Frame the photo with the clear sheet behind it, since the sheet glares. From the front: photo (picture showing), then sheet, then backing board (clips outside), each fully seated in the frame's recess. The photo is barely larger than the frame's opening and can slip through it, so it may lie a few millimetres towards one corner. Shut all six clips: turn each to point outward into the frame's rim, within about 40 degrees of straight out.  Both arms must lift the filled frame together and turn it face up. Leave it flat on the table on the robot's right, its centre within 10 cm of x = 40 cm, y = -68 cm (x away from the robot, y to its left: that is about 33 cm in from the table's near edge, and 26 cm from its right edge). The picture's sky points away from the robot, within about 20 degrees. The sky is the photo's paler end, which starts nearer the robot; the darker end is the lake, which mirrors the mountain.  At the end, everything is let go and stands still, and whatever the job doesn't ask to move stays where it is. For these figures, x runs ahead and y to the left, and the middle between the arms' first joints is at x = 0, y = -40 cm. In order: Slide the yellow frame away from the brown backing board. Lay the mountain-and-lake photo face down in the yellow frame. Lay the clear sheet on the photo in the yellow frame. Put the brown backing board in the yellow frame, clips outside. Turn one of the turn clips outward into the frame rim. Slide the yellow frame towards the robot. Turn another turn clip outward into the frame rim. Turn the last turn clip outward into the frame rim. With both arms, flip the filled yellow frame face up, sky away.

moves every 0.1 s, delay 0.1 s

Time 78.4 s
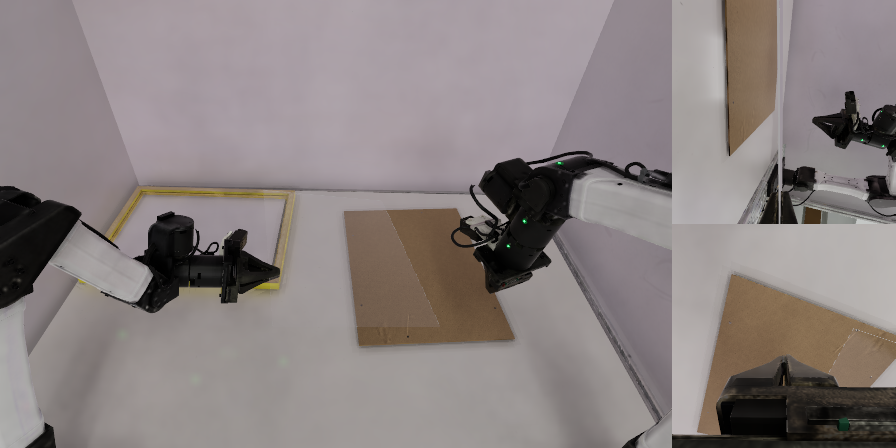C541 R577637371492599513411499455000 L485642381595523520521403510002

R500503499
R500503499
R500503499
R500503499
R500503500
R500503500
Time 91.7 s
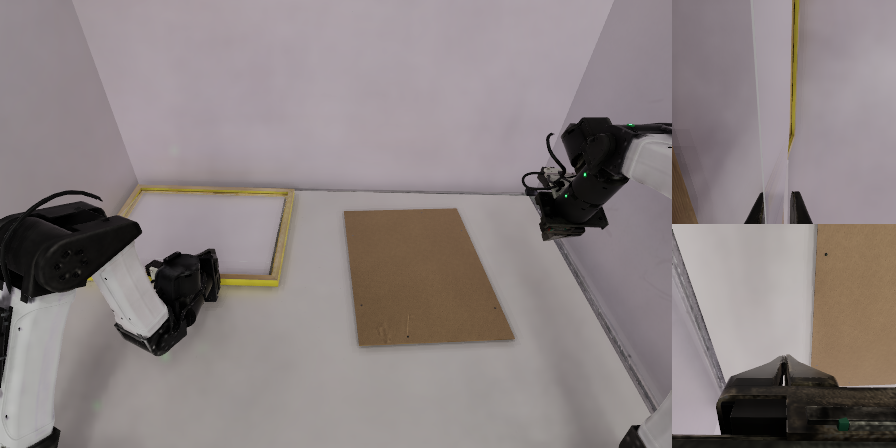C541 R609629396498595531400499496000 L440660409499528596500404528017

L501490508477501499507
L501496507474501500511
L500507502470501501507
L499513499468502502512
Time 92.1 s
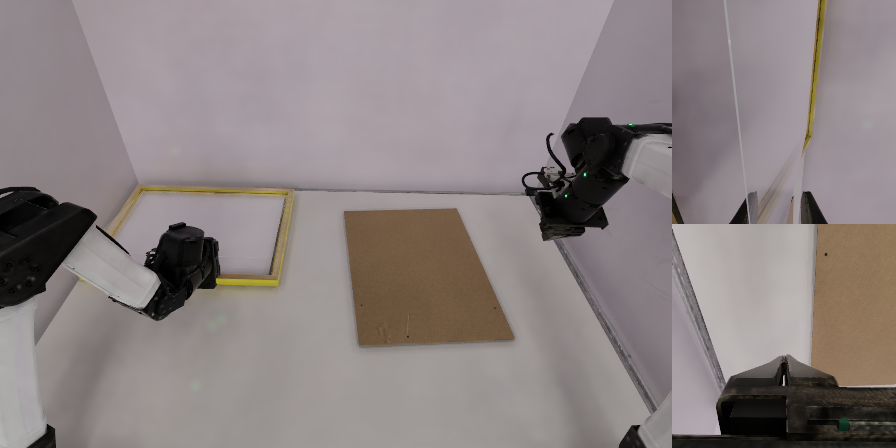C541 R609629396498595531400499496000 L440658412501547588499412547030

L499511497468502502507
L498504493477501501505
L498500487486501501500
L497500482493500501500
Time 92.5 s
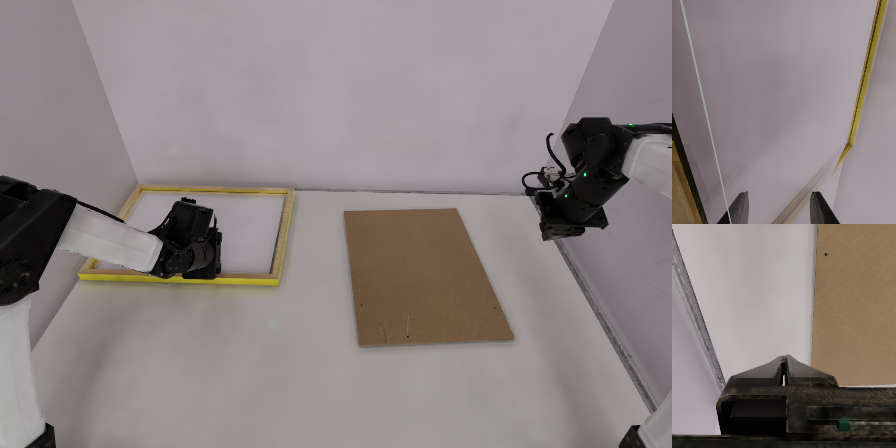C541 R609629396498595531400499496000 L440662412501569573501427569039

L498495482
L498490482
L500487482
L502485482
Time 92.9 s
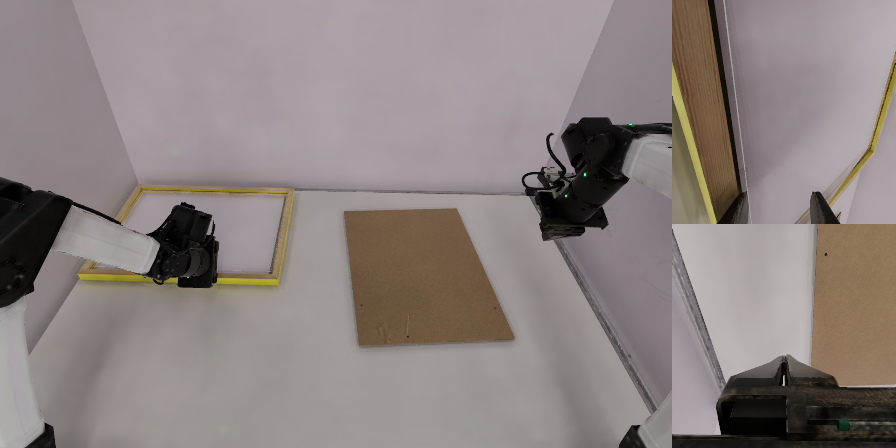C541 R609629396498595531400499496000 L439665407501573568500432573039

L502484483
L502481483
L501476484
L499463483504506505500
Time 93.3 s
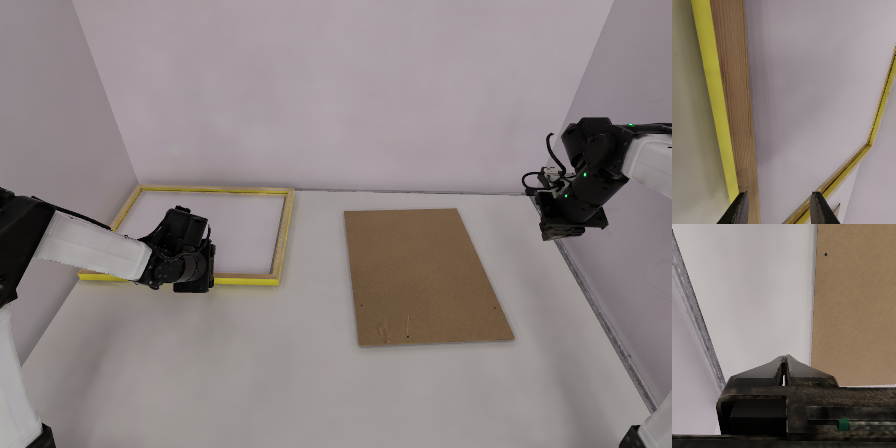C541 R609629396498595531400499496000 L439663403502573568500432573039

L497454480505512508500
L494452470507517512500
L493456461507521515500
L493467454506523517500
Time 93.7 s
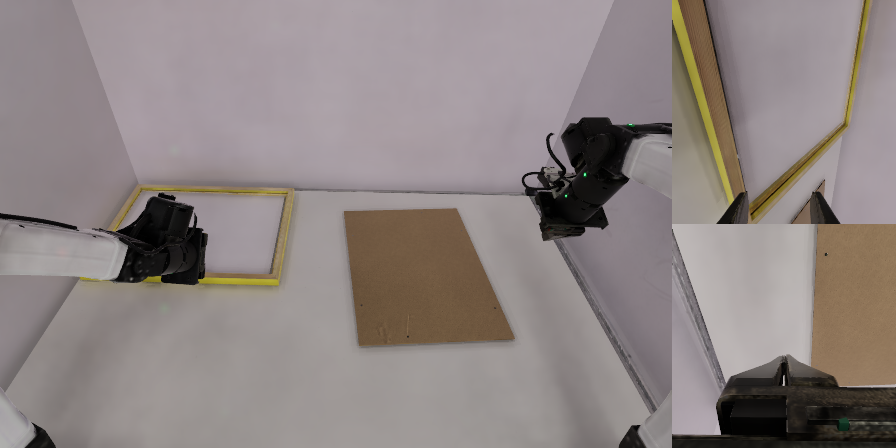C541 R609629396498595531400499496000 L438649398505568573507427567039

L493474454505523518500
L495481461506523519500
L497486468506523519500
L499494479504518516500
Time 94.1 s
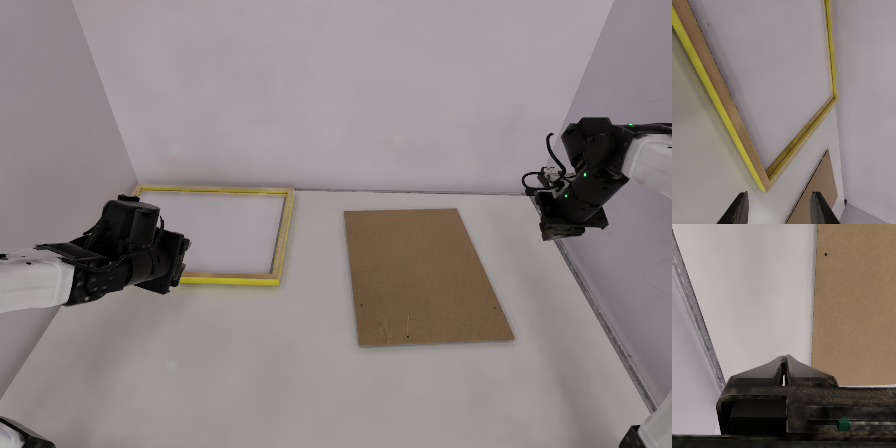C541 R609629396498595531400499496000 L436639388510563577525424559039

L501501487502513512500
L501504493500508508500
L501505494499505506500
L500504495500504504500
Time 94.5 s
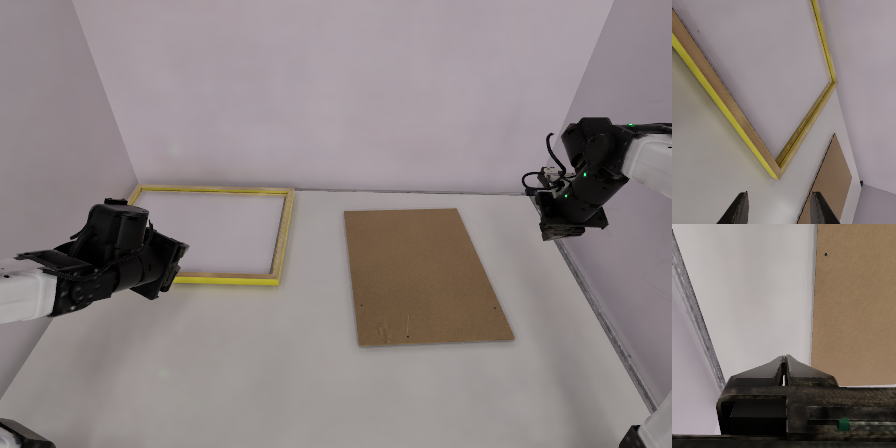C541 R609629396498595531400499496000 L436636385514562577540425552039

L500503495500503504500
L500503496500503503500
L500500497
L501498499
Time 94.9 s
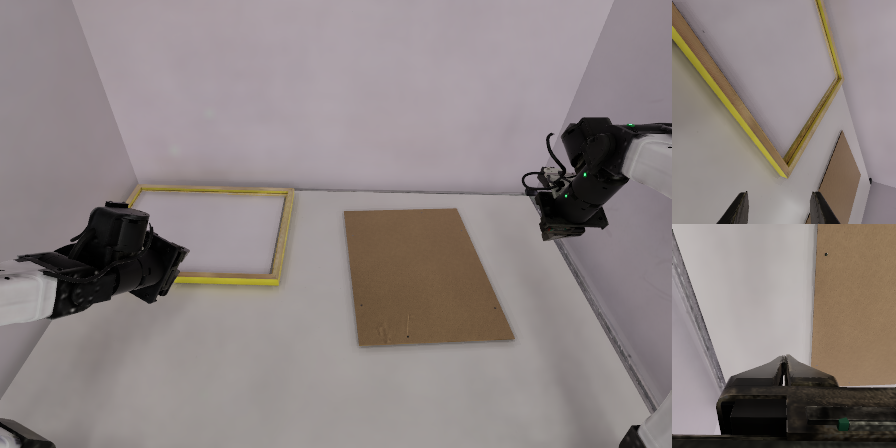C541 R609629396498595531400499496000 L436638384514563576544427552039

L501498499
hold
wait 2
R495506492496496500500 L505501502499507497500
R489512485491493500500 L509502503497515495500
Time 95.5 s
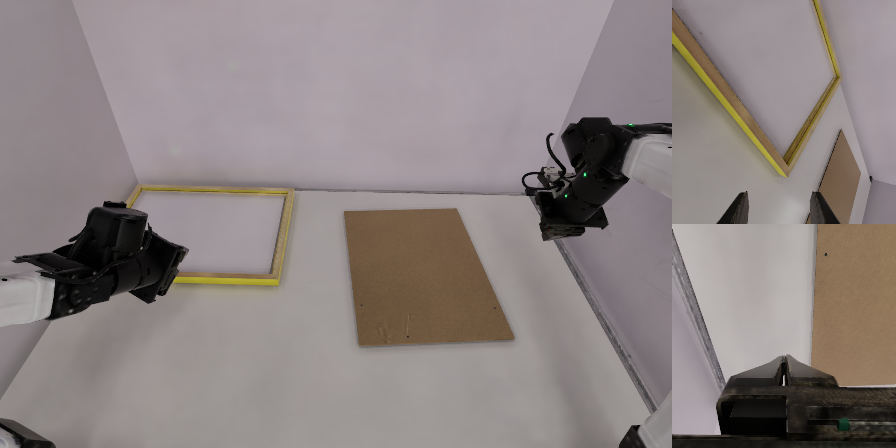C541 R609629396498595531400499496000 L436637384515562577544426551039

R484523476489492499500 L519503507497521493500
R480532470487491499500 L527504512497523492500
R482531472489492499500 L530502513498521493500
R484527476492493499500 L538495519501521491500
